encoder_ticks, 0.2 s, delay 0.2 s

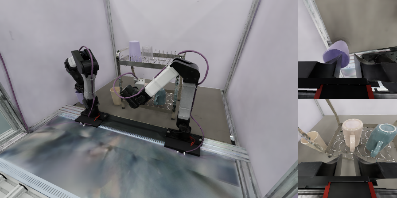R joints 95 90 42 3 77 48, 130 21 131, 95 25 -19, 24 -97 -10, 40. L joints 65 69 48 -63 19 73, 103 468 89, 33 -5 -94, -17 -99 0, 43. Camera -578 -304 584, 81 29 -51, 34 -94 0
3132,3068,2530,2085,2921,2598,40,2787,2831,2590,1331,2267,2883,43

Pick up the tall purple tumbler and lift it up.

3224,2928,2561,1954,2932,2660,40,2791,2831,2587,1342,2272,2886,0
